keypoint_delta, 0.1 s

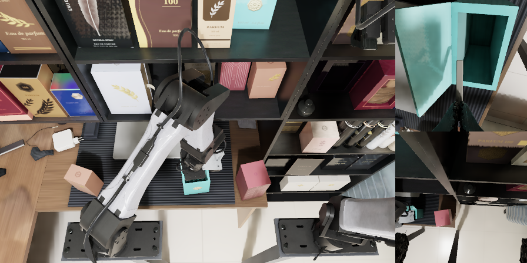R 315 364 369, -1 88 47, 100 0 2, 94. L -29 936 350, -17 97 15, 16 18 -97, 5. Camera 1132, 0 89 47, 100 0 0

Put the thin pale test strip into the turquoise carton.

R500500500500500500500500500 L506503501512501504513503495
